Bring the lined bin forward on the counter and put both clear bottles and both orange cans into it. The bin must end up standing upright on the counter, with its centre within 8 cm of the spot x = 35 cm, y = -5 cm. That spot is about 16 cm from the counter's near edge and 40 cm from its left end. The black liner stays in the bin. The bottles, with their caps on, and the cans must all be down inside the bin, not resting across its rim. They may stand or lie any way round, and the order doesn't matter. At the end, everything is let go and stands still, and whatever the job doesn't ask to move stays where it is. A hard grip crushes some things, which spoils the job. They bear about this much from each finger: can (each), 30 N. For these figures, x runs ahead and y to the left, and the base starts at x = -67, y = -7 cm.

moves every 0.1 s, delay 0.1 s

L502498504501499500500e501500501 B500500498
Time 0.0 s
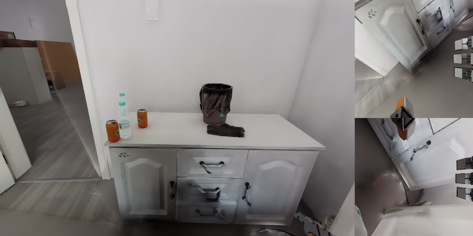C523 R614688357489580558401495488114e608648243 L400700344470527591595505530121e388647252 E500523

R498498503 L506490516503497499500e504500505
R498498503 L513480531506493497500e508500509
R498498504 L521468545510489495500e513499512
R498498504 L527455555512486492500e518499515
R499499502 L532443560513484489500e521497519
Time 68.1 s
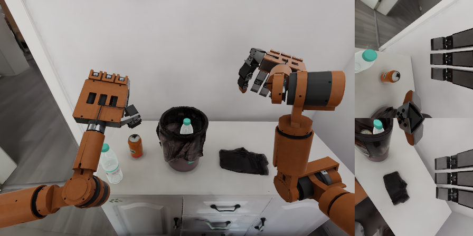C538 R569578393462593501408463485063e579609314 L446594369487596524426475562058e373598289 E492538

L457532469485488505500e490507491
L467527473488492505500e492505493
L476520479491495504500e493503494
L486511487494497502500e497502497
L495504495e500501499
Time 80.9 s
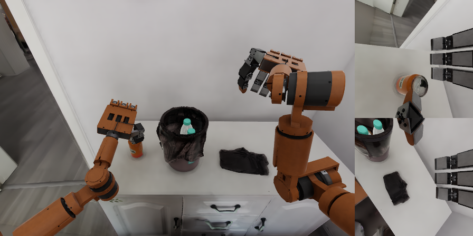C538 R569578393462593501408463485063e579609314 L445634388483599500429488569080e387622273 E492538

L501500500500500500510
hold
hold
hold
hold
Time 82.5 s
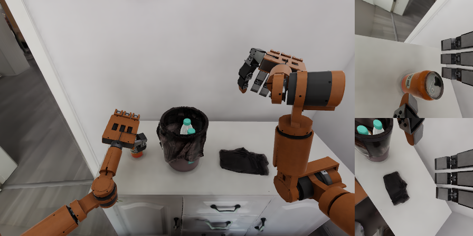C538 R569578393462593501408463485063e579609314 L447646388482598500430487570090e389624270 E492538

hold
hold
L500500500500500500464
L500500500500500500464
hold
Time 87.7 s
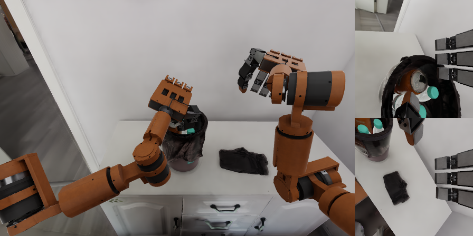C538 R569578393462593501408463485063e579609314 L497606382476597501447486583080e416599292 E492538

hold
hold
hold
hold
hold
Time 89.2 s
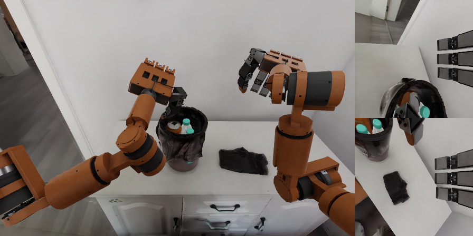C538 R569578393462593501408463485063e579609314 L476585379476597498432485572078e412594295 E492538

L469476488499493500500e495490506
L488490495e497496502
L498498499
hold
hold
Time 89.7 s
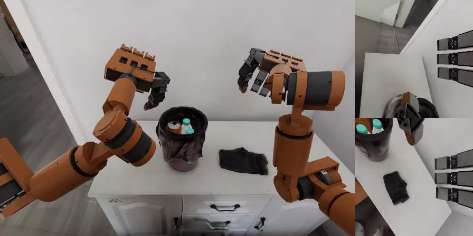C538 R569578393462593501408463485063e579609314 L468578376477597495427486567078e410591297 E492538

hold
hold
hold
hold
hold
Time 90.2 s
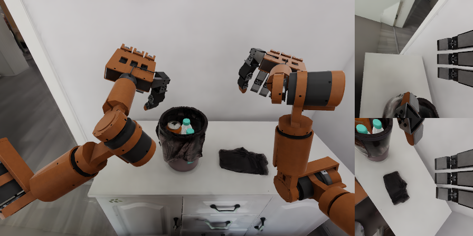C538 R569578393462593501408463485063e579609314 L468578376477597495427486567078e410591297 E492538

hold
hold
hold
hold
hold
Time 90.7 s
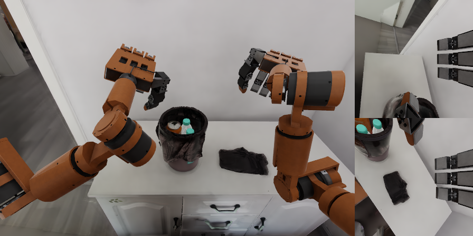C538 R569578393462593501408463485063e579609314 L468578376477597495427486567078e410591297 E492538

done
